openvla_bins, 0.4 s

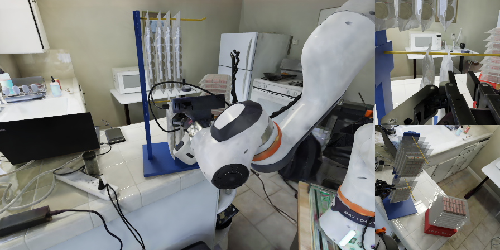R 0 -48 626, -23 -42 88, 97 -10 20, 21. Camera 466, 0 -91 -42

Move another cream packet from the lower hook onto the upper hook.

128 128 129 128 129 128 62
